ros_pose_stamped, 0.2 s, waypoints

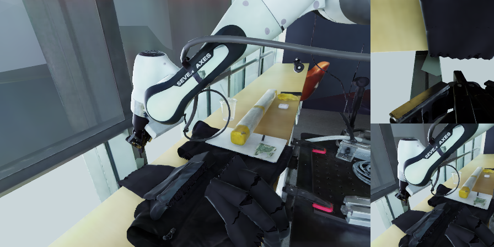R 812 227 104, 35 2 -94, -1 100 2, 0. Camera 341 578 444, 54 -73 -41, -82 -56 -9
pose: {position: {x: 0.8121, y: 0.2274, z: 0.1036}, orientation: {x: -0.001, y: 0.984, z: 0.012, w: 0.177}}
gripper: {position: 0.0000}

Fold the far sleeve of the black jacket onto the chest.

pose: {position: {x: 0.8084, y: 0.2256, z: 0.1028}, orientation: {x: 0.001, y: 0.985, z: 0.011, w: 0.175}}
gripper: {position: 0.0002}
